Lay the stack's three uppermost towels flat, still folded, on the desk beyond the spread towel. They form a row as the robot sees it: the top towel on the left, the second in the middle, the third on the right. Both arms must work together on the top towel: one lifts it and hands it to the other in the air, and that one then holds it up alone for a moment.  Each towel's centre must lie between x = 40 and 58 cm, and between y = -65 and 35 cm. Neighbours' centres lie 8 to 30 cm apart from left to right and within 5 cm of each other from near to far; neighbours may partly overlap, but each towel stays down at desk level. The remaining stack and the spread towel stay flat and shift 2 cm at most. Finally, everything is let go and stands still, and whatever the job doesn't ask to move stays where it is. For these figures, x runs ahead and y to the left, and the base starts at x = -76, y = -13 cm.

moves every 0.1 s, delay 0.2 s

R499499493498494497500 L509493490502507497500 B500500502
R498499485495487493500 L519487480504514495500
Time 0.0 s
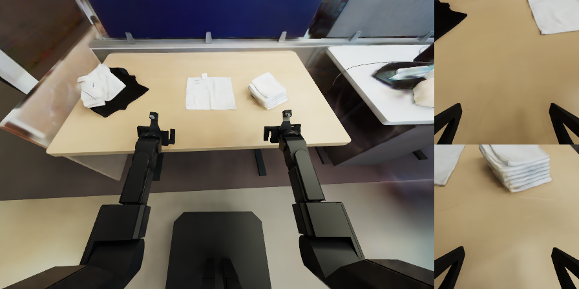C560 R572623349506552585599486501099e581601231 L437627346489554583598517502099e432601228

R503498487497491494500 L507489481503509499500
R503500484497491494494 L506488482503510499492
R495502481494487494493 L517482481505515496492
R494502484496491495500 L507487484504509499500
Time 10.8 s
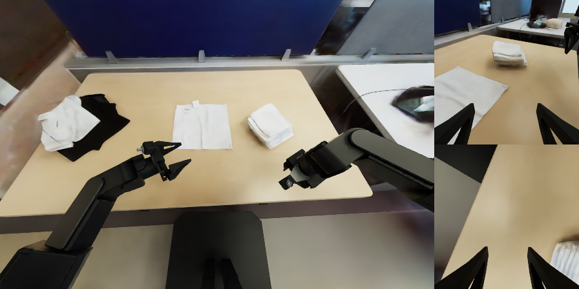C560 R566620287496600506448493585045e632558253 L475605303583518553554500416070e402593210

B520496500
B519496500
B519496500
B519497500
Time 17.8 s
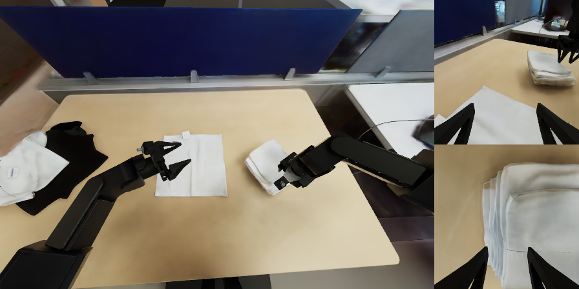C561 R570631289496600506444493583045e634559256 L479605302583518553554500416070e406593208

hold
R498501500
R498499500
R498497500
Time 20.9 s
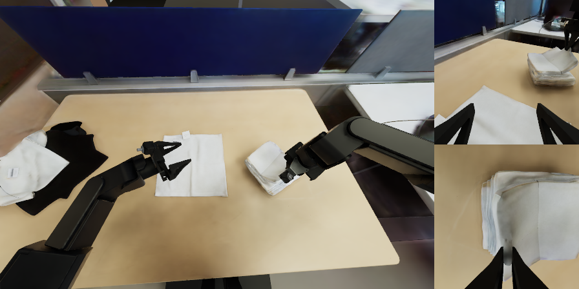C561 R567615292493599508443489581009e635551259 L479605302583518553554500416070e406593208

R490471520506498505492
R488463528510498506492
R491474520507499504492
R488479518506499504492e498490510
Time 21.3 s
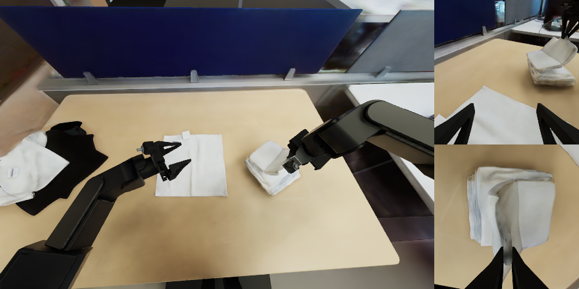C561 R565605298488598516442480579009e636547261 L479605302583518553554500416070e406593208

R484476523507497505492e496490514
R483471528509496505492
R486482518505498504492
R479486520505498504492
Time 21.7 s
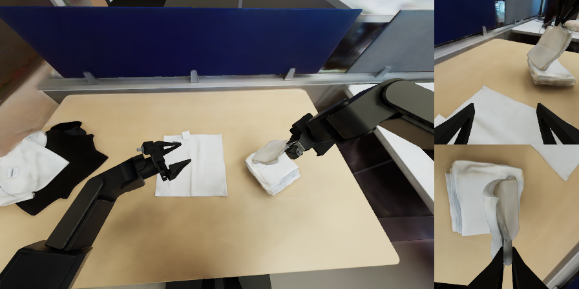C561 R562596305482596523441471575009e636543264 L479605302583518553554500416070e406593208

R473486524506498505492
R470485525507498506492
R469490522506499505492e484503522
R467495521505499505492e481504523
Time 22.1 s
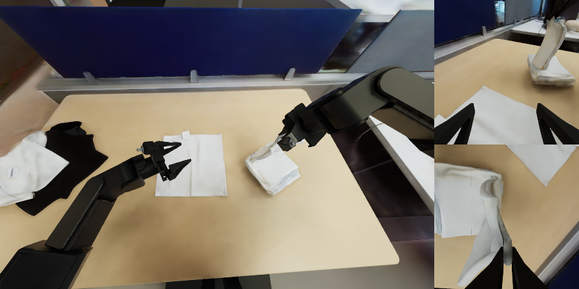C561 R554592310477593528439464570009e632544269 L479605302583518553554500416070e406593208

R465499517503497504492
R463503515503498504492 L501501501
R463502517504499503492 L501501502
R464503514502498504492 L502501502
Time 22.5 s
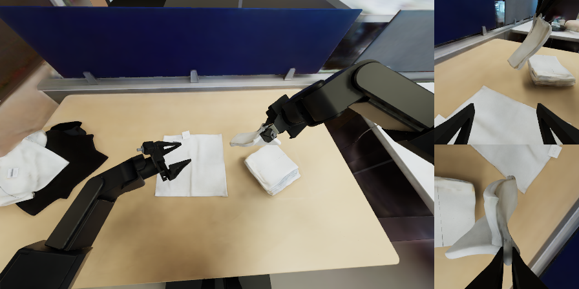C561 R542590317470589534440455566009e625547277 L479605302583518553554500416070e406593208

R464504515502498504492 L504500504501500500500
R464503515502499504492 L506500505502499500500
R463503514502498504492 L507501506
R463504513502498504492 L510502506501498500500
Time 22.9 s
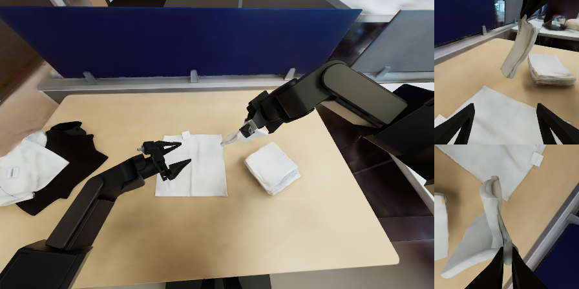C561 R528591323466586538440449562009e615552284 L479606302583518553554501416070e406593209

R464504514502499503492 L510502508502496500500
R464505512502499503492 L511500507503497499500
R477504507 L509500503
R491503502 L510501506502498500500
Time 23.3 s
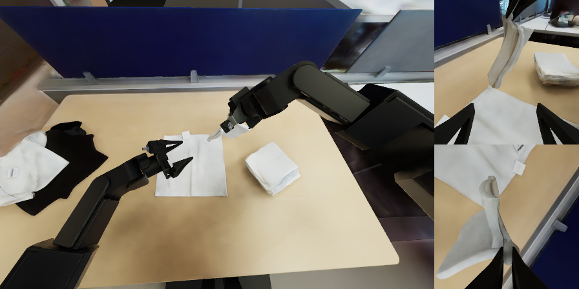C561 R515591329461582541441443557009e605556290 L480607305580519557557505418070e409595209

R498503501 L513502510503496501500
R499503501 L518500512503496499500
R499503501 L518501512503496500500
R498502501 L512500508502498500500
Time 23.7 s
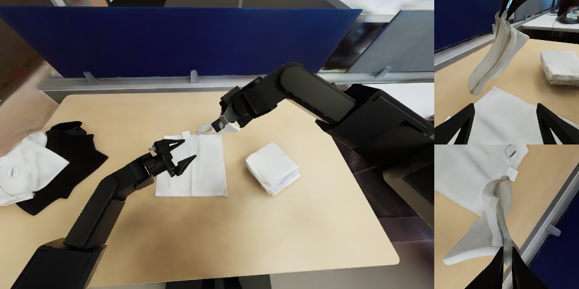C561 R510591329459581541441442556009e601557292 L482609307576519562561509421070e412598209

R499502501 L512500506502499499500
L510502508502497500500
L513502509501497499500
L511501505
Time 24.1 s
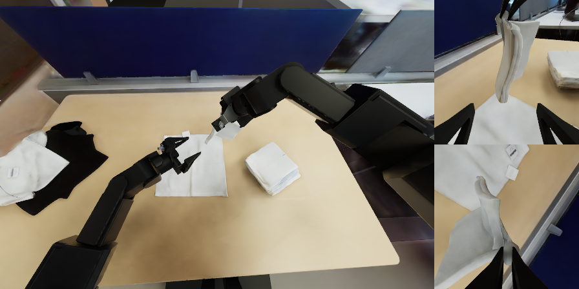C561 R510591330459581541441442556009e601557292 L485609311573519565564514424070e417600210

L508501505501499500500
L508502506502498500500
L511501506502499499500
L511501506501499500500
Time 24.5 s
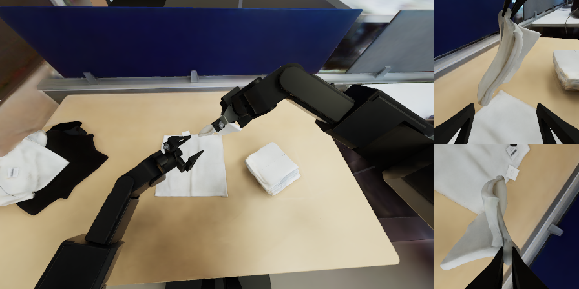C561 R510592330459582541441442557009e601557292 L487610313571518568566516427070e420602211

L509500506
L508500504
L506500502
L505500502
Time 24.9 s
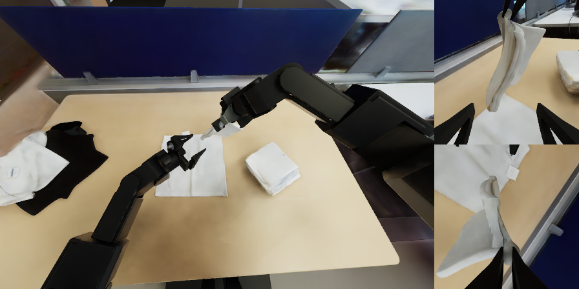C561 R510592330459582541441442557009e601557292 L489610314570518569567518428070e422603212

L505500502
L505500502
L504500501
hold
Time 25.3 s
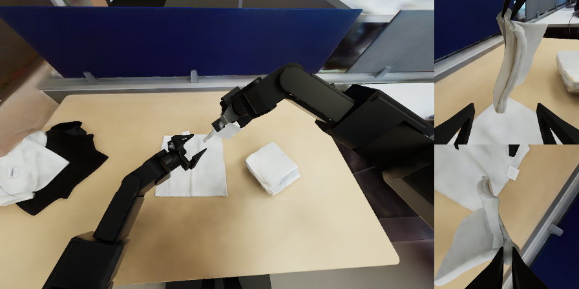C561 R510592330459582541441442557009e601557292 L489611314570517569567517428070e422603212

hold
hold
hold
hold
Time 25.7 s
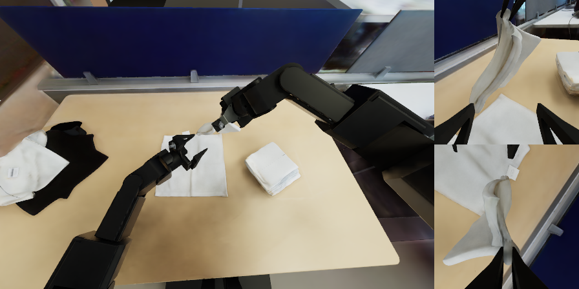C561 R510592330459582541441442557009e601557292 L490611315570517569567517428070e423603212

hold
hold
hold
hold
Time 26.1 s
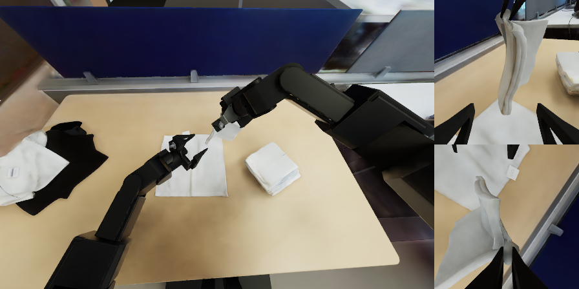C561 R510592330459582541441442557009e601557292 L490611315570517569567517428070e423603212

hold
hold
hold
hold
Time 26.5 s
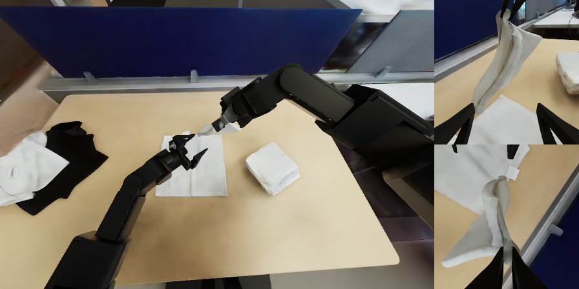C561 R510592330459582541441442557009e601557292 L490611315570517569567517428070e423603212

hold
hold
hold
hold
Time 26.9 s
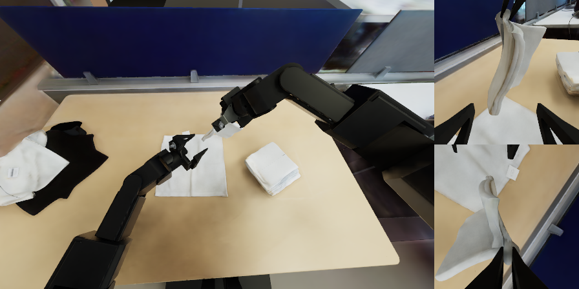C561 R510592330459582541441442557009e601557292 L490611315570517569567517428070e423603212

hold
hold
hold
hold
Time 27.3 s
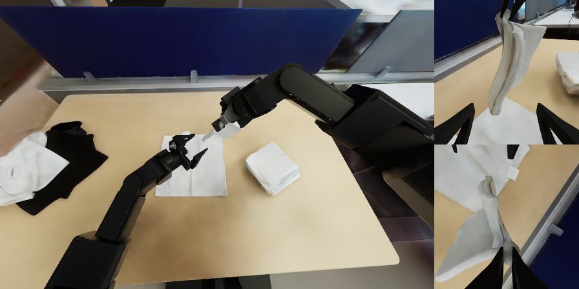C561 R510592330459582541441442557009e601557292 L490611315570517569567517428070e423603212

hold
hold
hold
hold
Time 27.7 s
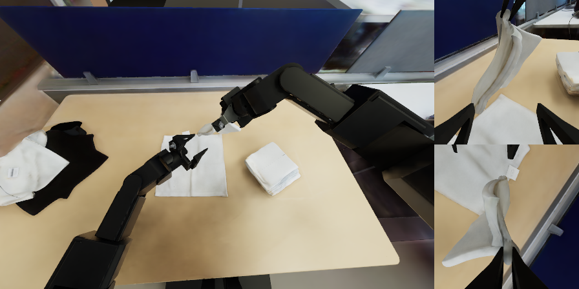C561 R510592330459582541441442557009e601557292 L490611315570517569567517428070e423603212

hold
hold
hold
hold
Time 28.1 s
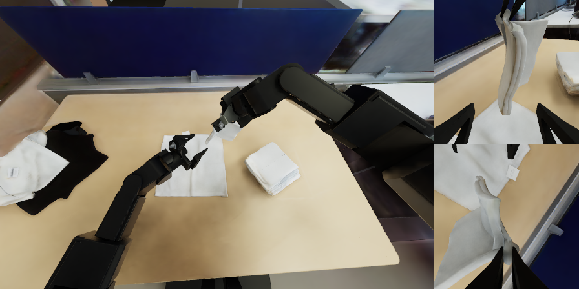C561 R510592330459582541441442557009e601557292 L490611315570517569567517428070e423603212

hold
hold
hold
hold
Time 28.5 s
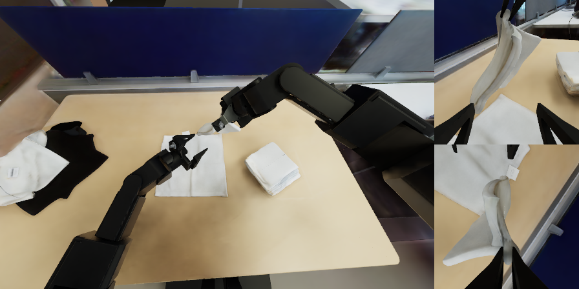C561 R510592330459582541441442557009e601557292 L490611315570517569567517428070e423604213

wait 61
L502501510
L505502519
L505502515
L507504511
L508507509
L509505511
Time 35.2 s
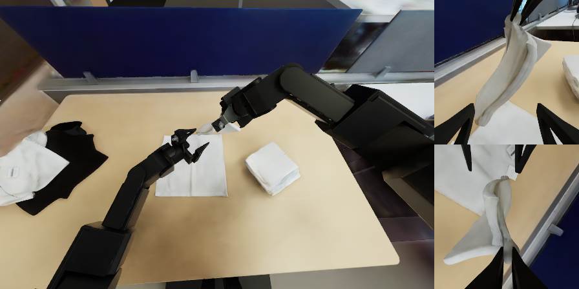C561 R510592330459582541441442557009e601557292 L492610320570516570567518428070e425604218

L508503509
L507504506
L508504504
L507503504
